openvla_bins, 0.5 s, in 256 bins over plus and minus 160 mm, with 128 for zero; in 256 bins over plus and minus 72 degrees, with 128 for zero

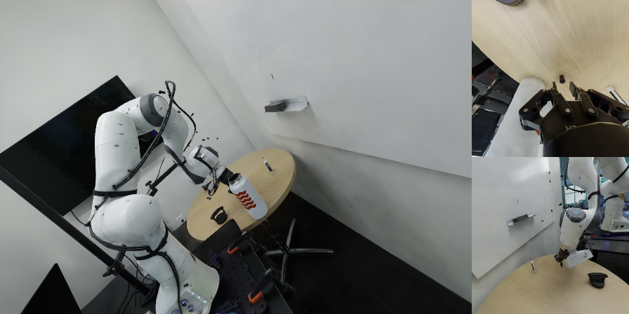R 60 180 1173, 80 59 11, 31 -57 76, 38. Camera 654, -54 -76 -36

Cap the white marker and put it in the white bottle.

128 128 128 128 128 128 112
